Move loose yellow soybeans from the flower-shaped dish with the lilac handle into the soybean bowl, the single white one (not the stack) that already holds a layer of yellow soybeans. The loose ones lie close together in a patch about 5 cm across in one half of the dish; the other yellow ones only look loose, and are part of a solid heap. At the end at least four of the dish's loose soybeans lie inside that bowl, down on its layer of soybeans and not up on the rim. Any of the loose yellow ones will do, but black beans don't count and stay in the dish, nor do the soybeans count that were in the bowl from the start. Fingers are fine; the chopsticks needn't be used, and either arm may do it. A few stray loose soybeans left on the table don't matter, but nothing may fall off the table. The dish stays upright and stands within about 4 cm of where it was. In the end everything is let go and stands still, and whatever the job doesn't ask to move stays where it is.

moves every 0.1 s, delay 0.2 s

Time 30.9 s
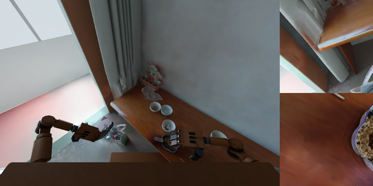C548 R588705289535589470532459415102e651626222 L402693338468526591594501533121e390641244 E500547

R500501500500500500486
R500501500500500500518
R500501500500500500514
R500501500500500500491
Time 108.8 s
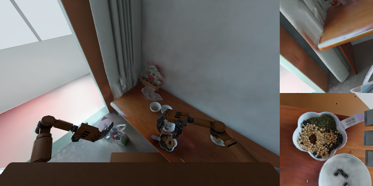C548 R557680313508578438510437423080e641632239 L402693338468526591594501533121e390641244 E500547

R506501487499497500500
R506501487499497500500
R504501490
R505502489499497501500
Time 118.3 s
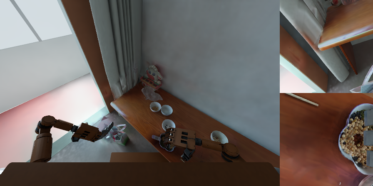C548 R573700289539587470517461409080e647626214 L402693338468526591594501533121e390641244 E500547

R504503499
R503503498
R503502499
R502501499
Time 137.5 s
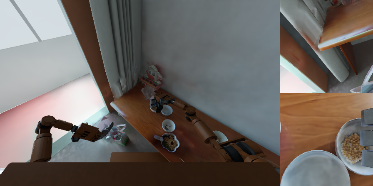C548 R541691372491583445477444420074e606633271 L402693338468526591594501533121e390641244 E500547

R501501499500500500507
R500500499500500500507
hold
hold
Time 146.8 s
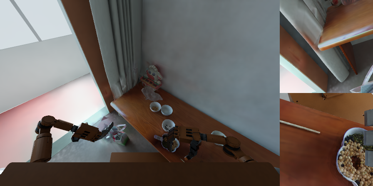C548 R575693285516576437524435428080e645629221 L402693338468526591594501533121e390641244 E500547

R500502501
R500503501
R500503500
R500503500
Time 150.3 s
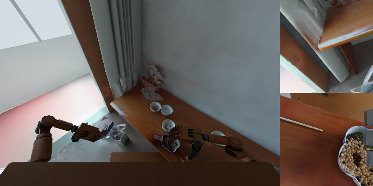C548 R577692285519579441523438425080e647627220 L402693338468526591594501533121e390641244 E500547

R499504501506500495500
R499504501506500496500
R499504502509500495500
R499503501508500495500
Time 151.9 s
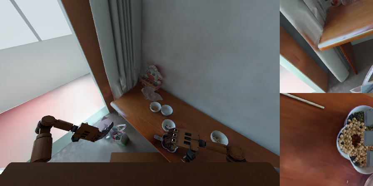C548 R577698288537587468513461409080e646625208 L402693338468526591594501533121e390641244 E500547

R500503501
hold
hold
hold
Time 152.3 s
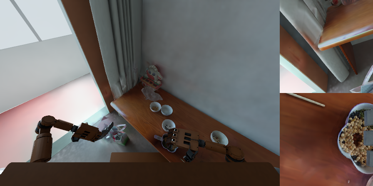C548 R577700288538587468513461409080e645625209 L402693338468526591594501533121e390641244 E500547

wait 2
R499497498495500504500
R499493497489500507500
R499492498488500508500
R500492498488501508500
R499492497488501508500
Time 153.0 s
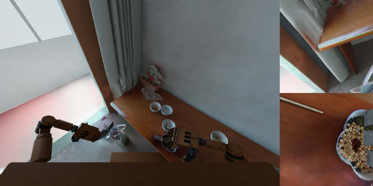C548 R576698287530586458517452414080e645626213 L402693338468526591594501533121e390641244 E500547

R499492498489500508500
R499493498488500508500
R499495498488500508500
R500499500493500504500
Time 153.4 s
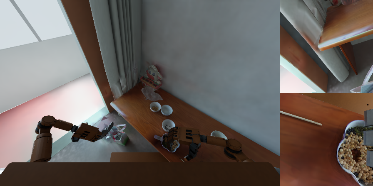C548 R576695286521580444521440423080e646628218 L402693338468526591594501533121e390641244 E500547

R500501501
R500502500
R500503500
R500503500
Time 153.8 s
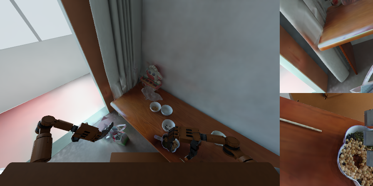C548 R576694285517576437524435428080e645629222 L402693338468526591594501533121e390641244 E500547

hold
hold
hold
hold
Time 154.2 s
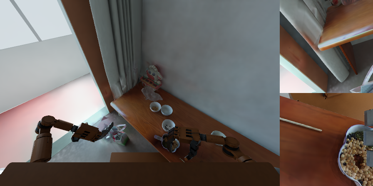C548 R576695285516576437524435428080e645629222 L402693338468526591594501533121e390641244 E500547

hold
R502503498
R504506497
R502506498
R500506499
R500505500
R500503500
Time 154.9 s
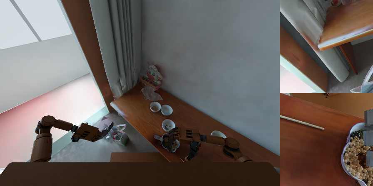C548 R577697285516576437524435428080e644629222 L402693338468526591594501533121e390641244 E500547

R502502499
R505501499
R506500499
R505500499
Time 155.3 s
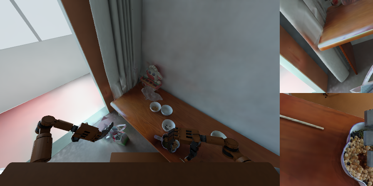C548 R577698285516576437525435428080e644630222 L402693338468526591594501533121e390641244 E500547

R506500499
R506500499
R504501499
hold
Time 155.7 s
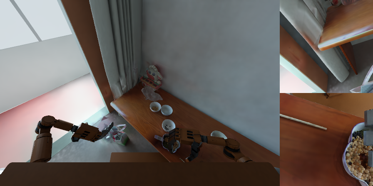C548 R579698283516576437525435428080e645629222 L402693338468526591594501533121e390641244 E500547

R501495500
R501490500
R498486501
R496484502
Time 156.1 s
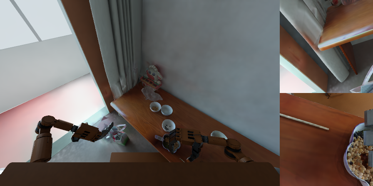C548 R579697283517576437525435428080e646628221 L402693338468526591594501533121e390641244 E500547

R497493503506500497500
R498503504511500493500
R498505504512500492500
R498505503511500492500
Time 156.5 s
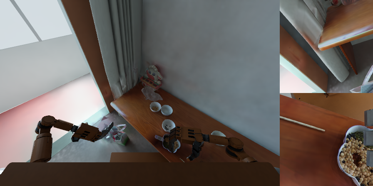C548 R578693284520580443522440424080e647627219 L402693338468526591594501533121e390641244 E500547

R499503501507500495500
R499503501507500496500
R499503502508500495500
R499503502507500495500
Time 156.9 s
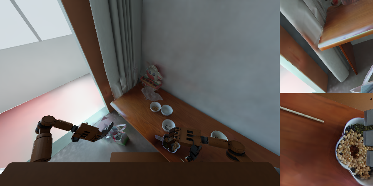C548 R577695286527585455518449416080e647625213 L402693338468526591594501533121e390641244 E500547

R499503502507500495500
R499503502507500495500
R499502501506500496500
R499502501505500497500
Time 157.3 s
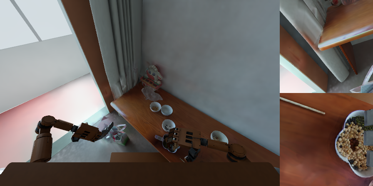C548 R577696286533587463515456411080e647624210 L402693338468526591594501533121e390641244 E500547

R499503500502500498500
R500503500
R501503500
R500502500
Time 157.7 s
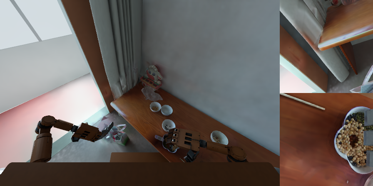C548 R577697287537587468513461409080e647624208 L402693338468526591594501533121e390641244 E500547

R500502500
R500503501
R500503501
R500503500
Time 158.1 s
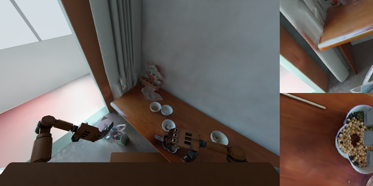C548 R577698287537587468513461409080e646624208 L402693338468526591594501533121e390641244 E500547

R500503499
hold
hold
hold
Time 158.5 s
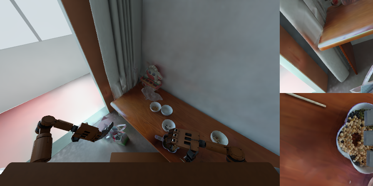C548 R577700288537587468513461409080e646625208 L402693338468526591594501533121e390641244 E500547

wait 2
R500497498495500504500
R500493497490500507500
R501492497488500508500
R501492497488500508500
R501492496489500508500
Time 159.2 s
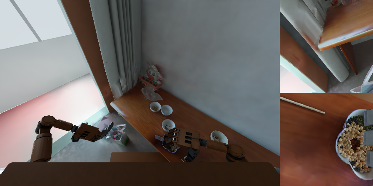C548 R577698286530585457516451414080e646626212 L402693338468526591594501533121e390641244 E500547

R501492496488500508500
R501494496488501508500
R501495497488501508500
R500498499493500504500
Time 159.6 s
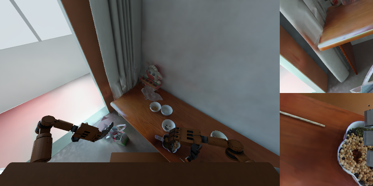C548 R578695284520579442522439424080e647627218 L402693337468526591594501533121e390641244 E500547

R500501500
R500503500
R500503500
R500503499
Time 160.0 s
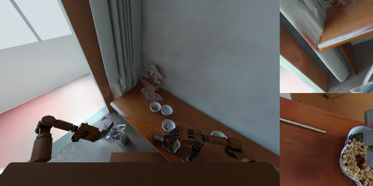C548 R578695283517576437524435428080e646628221 L402693338468526591594501533121e390641244 E500547

R500503499
R500502500
hold
hold
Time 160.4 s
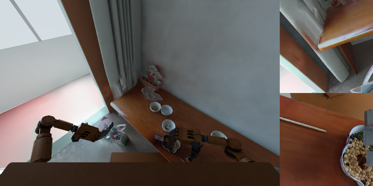C548 R578696283517576437524435428080e646628221 L402693338468526591594501533121e390641244 E500547

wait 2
R499502500
R498503500
R498503500
hold
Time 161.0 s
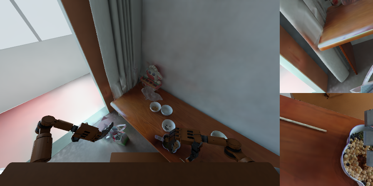C548 R577696283517576437524435428080e646628221 L402693338468526591594501533121e390641244 E500547

R500501500
R500502500
R500503500
R500502500
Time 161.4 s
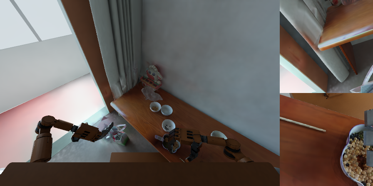C548 R577697283516576437524435428080e645629221 L402693338468526591594501533121e390641244 E500547

R501501500
R502501499
R503501499
R502500499
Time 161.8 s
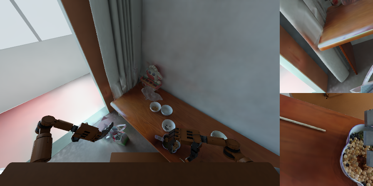C548 R577697283516576437525435428080e645629221 L402693338468526591594501533121e390641244 E500547

R502500500
R503500500
R503500500
hold
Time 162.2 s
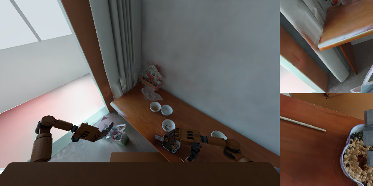C548 R577697283516576437525435428080e645629221 L402693338468526591594501533121e390641244 E500547

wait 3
R501499500
R501498500
R502498500
R503499500
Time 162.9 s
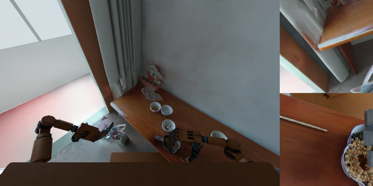C548 R578697283516576437525435428080e645629221 L402693338468526591594501533121e390641244 E500547

R502500499
R502500499
hold
R502499500
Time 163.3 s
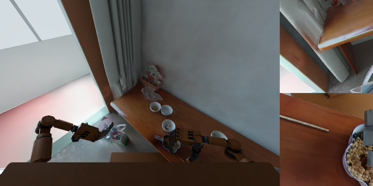C548 R579697283516576437525435428080e646628221 L402693338468526591594501533121e390641244 E500547

R503499500
R503500500
R503500500
hold
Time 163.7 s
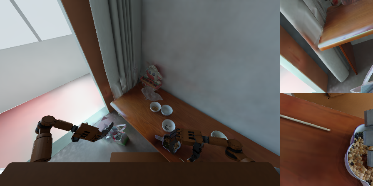C548 R580697282516576437525435428080e646628221 L402693338468526591594501533121e390641244 E500547

hold
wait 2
R500495500
R500490500
R498488501
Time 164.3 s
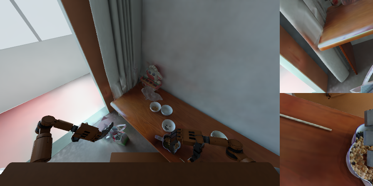C548 R581697282517576437525435428080e646628221 L402693338468526591594501533121e390641244 E500547

R496487502
R497495503506500497500
R499503505511500493500
R499505504511500492500
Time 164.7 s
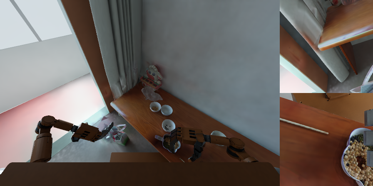C548 R579692283517577438525436427080e648627220 L402693337468526591594501533121e390641244 E500547

R499505504510499493500
R499503502507500495500
R499503502506500496500
R500504503508500495500
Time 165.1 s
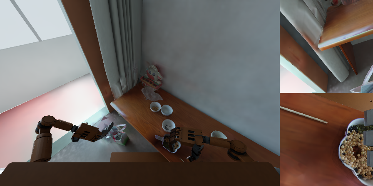C548 R579694285525583451519446418080e649625215 L402693338468526591594501533121e390641244 E500547

R499504503508500495500
R499502501504500497500
R499502501503500498500
R500502503505500497500
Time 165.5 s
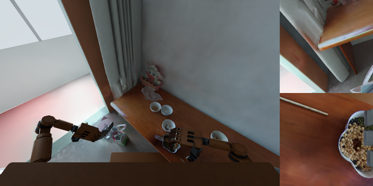C548 R579696286532586460516454413080e648624211 L402693338468526591594501533121e390641244 E500547

R500502502506500496500
R499502501505500497500
R499502501503500498500
R500502500
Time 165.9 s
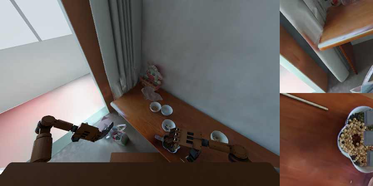C548 R579696287536587466514459410080e648623209 L402693338468526591594501533121e390641244 E500547

R500503500
R499503500
R500503500
R500503500
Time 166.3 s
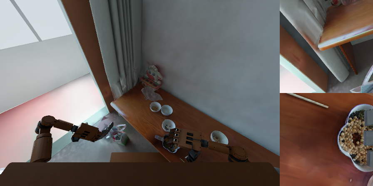C548 R579697287537587468514461409080e648623208 L402693338468526591594501533121e390641244 E500547

R500502500
R500502500
R499503500
R499503500
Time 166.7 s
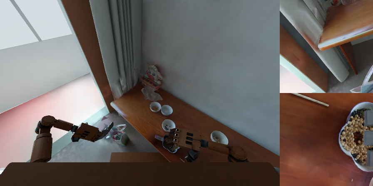C548 R580699288537587468513461409080e647624208 L402693338468526591594501533121e390641244 E500547

hold
hold
hold
hold
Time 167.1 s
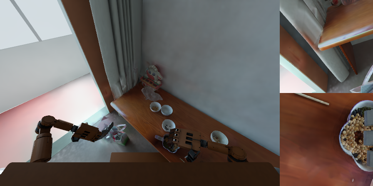C548 R580700288537587468513461409080e646624208 L402693338468526591594501533121e390641244 E500547

hold
R500501497
R500502495
R500502495
R501502495
R501502497
R501503499
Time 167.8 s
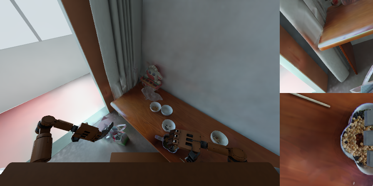C548 R580700286537587468513461409080e646624207 L402693338468526591594501533121e390641244 E500547

R501503499
R500503500
R500502500
R500502500
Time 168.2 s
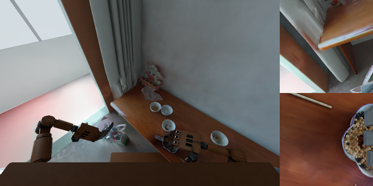C548 R580702285537587468513461409080e646624206 L402693338468526591594501533121e390641244 E500547

R500503500
R500503500
R500502500
R500502500
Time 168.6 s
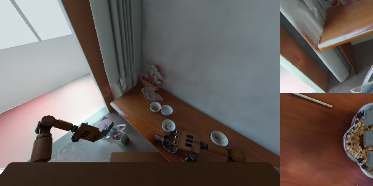C548 R580703285537587468513461409080e646624206 L402693338468526591594501533121e390641244 E500547

R500503500
R500503500
R500503500
R500503500
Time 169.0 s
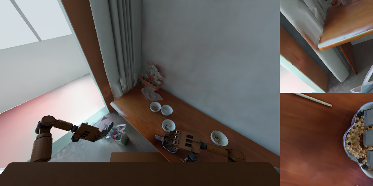C548 R580703286537587468513461409080e645624206 L402693338468526591594501533121e390641244 E500547

hold
hold
hold
hold
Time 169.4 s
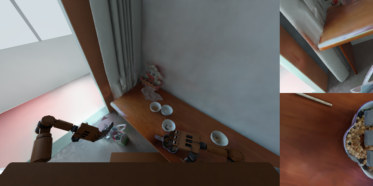C548 R580704286536587468513461409080e645625206 L402693338468526591594501533121e390641244 E500547

hold
R500495499
R500491500
R499494499
R500497497
R500501498
R500504499
